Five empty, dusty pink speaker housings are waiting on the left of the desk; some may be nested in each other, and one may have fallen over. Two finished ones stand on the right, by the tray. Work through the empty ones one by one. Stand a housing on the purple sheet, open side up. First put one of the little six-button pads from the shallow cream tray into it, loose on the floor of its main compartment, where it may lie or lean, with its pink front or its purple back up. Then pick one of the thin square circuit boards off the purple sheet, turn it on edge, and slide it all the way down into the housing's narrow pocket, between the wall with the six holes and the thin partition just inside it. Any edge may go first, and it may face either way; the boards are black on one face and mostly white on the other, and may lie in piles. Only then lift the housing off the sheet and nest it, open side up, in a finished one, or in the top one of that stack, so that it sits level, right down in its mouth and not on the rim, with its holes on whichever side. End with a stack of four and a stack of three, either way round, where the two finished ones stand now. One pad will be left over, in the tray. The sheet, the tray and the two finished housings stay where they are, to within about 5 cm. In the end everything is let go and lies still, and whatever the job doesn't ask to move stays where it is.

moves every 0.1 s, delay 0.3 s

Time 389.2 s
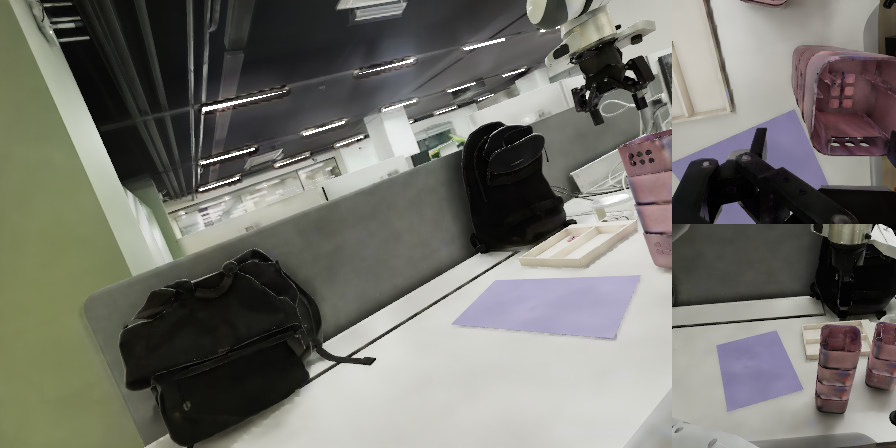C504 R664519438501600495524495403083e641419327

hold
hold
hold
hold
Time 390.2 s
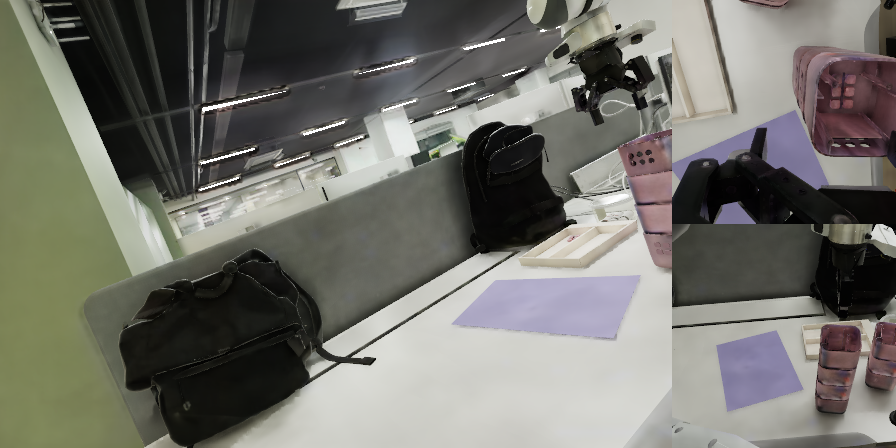C504 R664518438501600496524495403083e641419327

done
